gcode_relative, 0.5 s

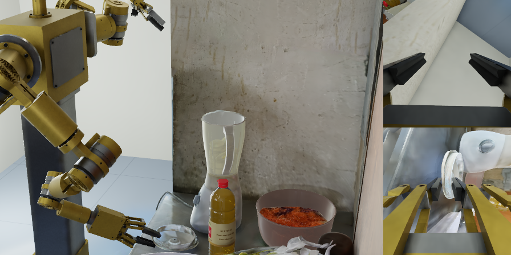R 341 -108 43, 72 47 -50, 43 27 86, 24. L 196 549 608, 76 -1 -65, -31 87 -38, 91. Camera 857 -1698 1060, -22 91 -35, 97 24 0

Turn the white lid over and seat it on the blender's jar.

T1 G91 G1 X-11.9 Y-30.8 Z78.2 A-7.8 B-5.7 C5.8 S0.0
